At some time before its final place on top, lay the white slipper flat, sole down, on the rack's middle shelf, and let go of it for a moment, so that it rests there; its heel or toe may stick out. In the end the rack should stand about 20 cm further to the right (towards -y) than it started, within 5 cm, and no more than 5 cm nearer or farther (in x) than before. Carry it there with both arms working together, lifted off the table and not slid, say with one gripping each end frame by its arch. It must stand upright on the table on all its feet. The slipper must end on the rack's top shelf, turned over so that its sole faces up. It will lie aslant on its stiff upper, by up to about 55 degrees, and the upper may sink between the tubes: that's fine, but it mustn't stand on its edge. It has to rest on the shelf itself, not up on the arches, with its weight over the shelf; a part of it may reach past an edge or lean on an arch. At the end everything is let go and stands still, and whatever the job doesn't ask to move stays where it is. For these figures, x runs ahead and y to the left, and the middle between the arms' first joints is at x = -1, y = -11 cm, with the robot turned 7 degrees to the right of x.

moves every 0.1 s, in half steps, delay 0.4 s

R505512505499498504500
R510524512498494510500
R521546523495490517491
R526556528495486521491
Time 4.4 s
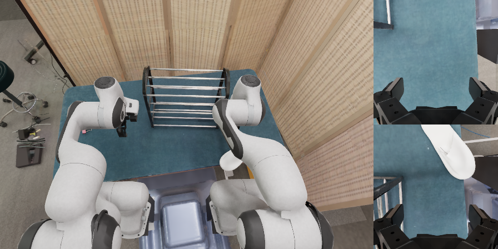C563 R557727365499600499500499400085e559639248 L431726359498600499501499400085e434641242

R520548525497488518494
R521544523497488520492
R519548521496484524492
R523548522495488521500
R525550524495488519493
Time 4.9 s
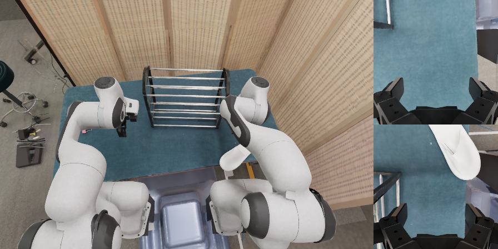C563 R561737368487599495508496400076e561636258 L431726359498600499501499400085e434641242

R519548519496482524493
R522542516497488520500
R526546512495488521493
R518544513494482525493
R519536509495488519500
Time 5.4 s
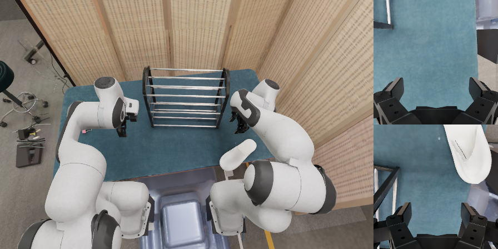C563 R566749373470595489521495402063e565633275 L431726359498600499501499400085e434641242

R527540510495488519494
R516536502496484526494
R535554499493482533491
R538560500493480531500
R525546496493480531493
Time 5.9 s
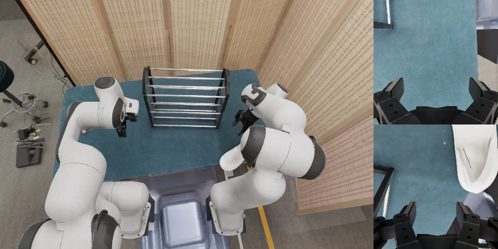C563 R572761375455587480534496406053e566635299 L431726359498600499501499400085e434641242

R526540492493480529500
R527540484493482529491
R525534484494484527495
R518522491497488520500
R513516492498490516500
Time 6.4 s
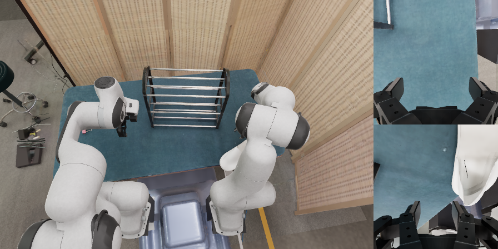C563 R579773373438570466550502413041e568645323 L431726359498600499501499400085e434641242

R512512490498490512500
R512514488496492512500
R511512492496494510500
R507508491498494510500
R507506495499494506500
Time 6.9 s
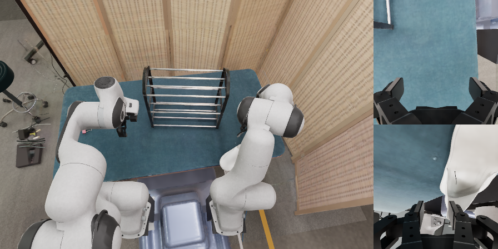C563 R584780369430556455559510420034e573656337 L431726359498600499501499400085e434641242

R507506493497496506494
R507508493497494508494
R507510491499496508500
R507506497
hold
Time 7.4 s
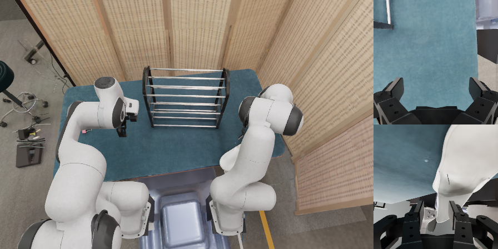C563 R585783366428549451562513423033e576661341 L431726359498600499501499400085e434641242

hold
hold
hold
hold
R489508492
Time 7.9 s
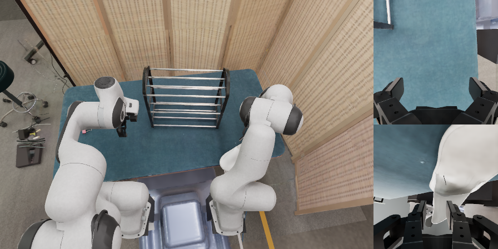C563 R587784365427546449563515424028e578664343 L431726359498600499501499400085e434641242

R478514484
R460526471
R454528471
R467520479
R478514486
R479512489
R483510489500500500472
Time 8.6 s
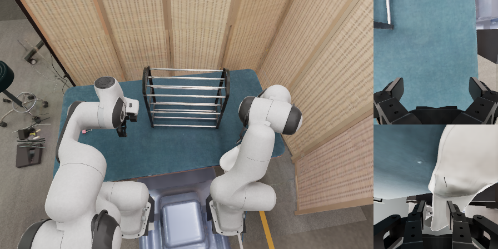C563 R581787361428546448563514424028e577663343 L431726359498600499501499400085e434641242

R491508495500498498472
R501500504502500500477
R502500500502500500487
R500494500
R500488500
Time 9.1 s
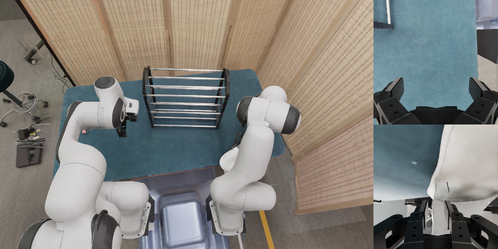C563 R575791357428546448564514424019e575662342 L431726359498600499501499400085e434641242

R500472500
R500460498
R500466498
R500478498
R498496498
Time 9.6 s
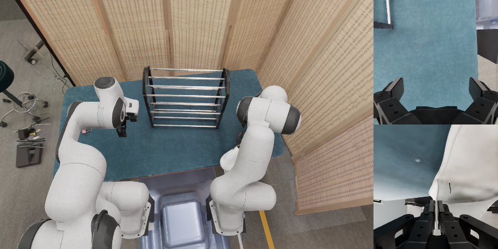C563 R575789357428546448564515424004e574661342 L431726359498600499501499400085e434641242

hold
hold
hold
hold
R488490500500506500497
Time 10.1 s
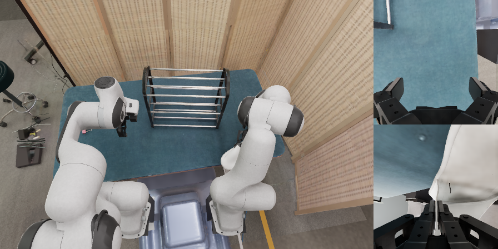C563 R575783357428546448564515424004e574656337 L431726359498600499501499400085e434641242

R473482502500510500497
R441462505500522500497
R418450509500530498497
R404442507502534498497
R404442505502534498497
R406444508500536500497
R406446508500536500497
R405444510500536500497
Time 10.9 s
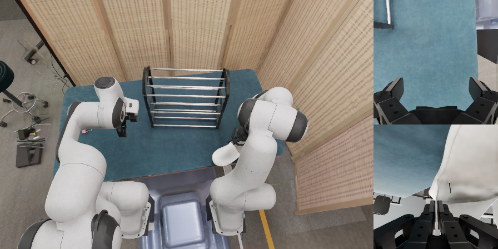C563 R562775359420546462550514414004e571648328 L431726359498600499501499400085e434641242

R403442509500536498497
R405442510500536498497
R405442510502536498497
R405444510502536500497
R407446512500536500497
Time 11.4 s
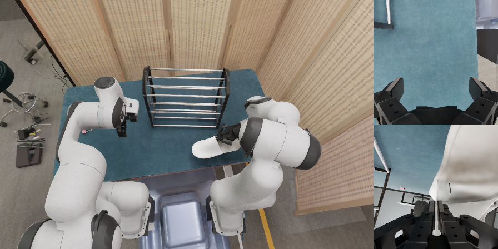C563 R538759361412546489520514403004e566635301 L431726359498600499501499400085e434641242

R422454522500534498497
R438464531500534498497
R461478526500524500497
R470486538500524500497
R475484559500532500497
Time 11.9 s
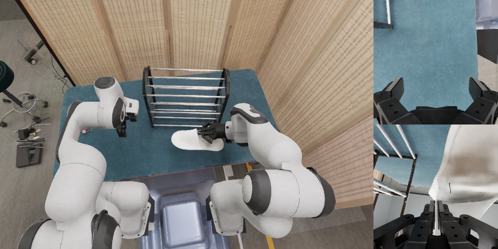C563 R514744364413546518488515402004e563633268 L431726359498600499501499400085e434641242

R478488547500524498497
R485500546500520498497
R504502563500526500497
R500502567502524500497
R492502564500522500497
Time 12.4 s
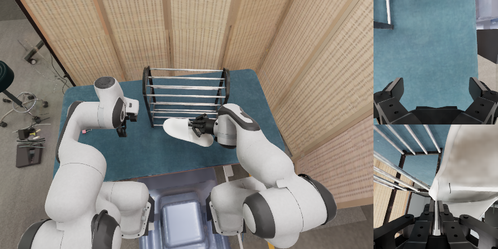C563 R505739374420546539463515408004e562635261 L431726359498600499501499400085e434641242

R503502569500528500497
R502504565500524498497
R498504566500524498497
R502502565502526500497
R500502563502524498497
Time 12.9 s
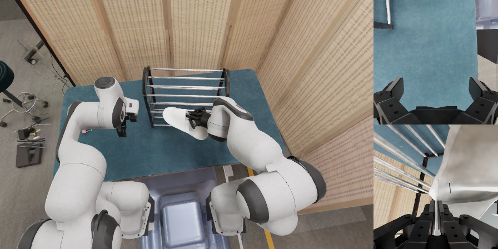C563 R504739389430546555444514418004e559633272 L431726359498600499501499400085e434641242

R498504536500512500497
R501506531500510500497
R502508529500510500497
R499512530500510498497
R498510526500508498497
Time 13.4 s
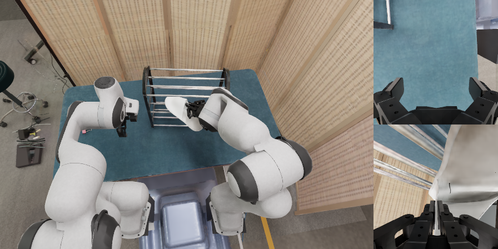C563 R505739404443546568429514431004e554632284 L431726359498600499501499400085e434641242

R501504518502506500497
R500508512
R500514510
R500516510
R500514510
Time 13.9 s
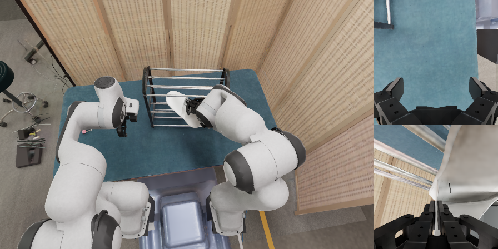C563 R505741410449546572424515437004e552633291 L431726359498600499501499400085e434641242

R499508508
R499504506
R499500504
R499500504
hold
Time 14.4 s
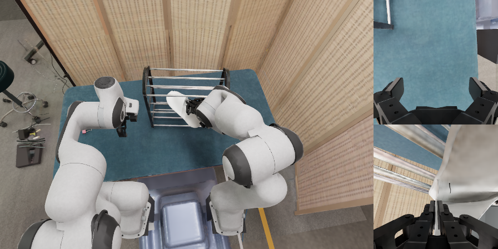C563 R505744412449546573424515437004e552633294 L431726359498600499501499400085e434641242

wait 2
R500500500500502500521
R502500500500502500521
R502500498500500500518
R502498498500500500508
R511494483
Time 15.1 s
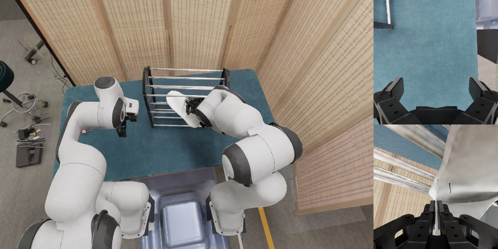C563 R505745412449546573423515438005e552633295 L431726359498600499501499400085e434641242

R519488469
R534482449495500503500
R540480441493500507500
R532486452493498507500
R520494465487498516500
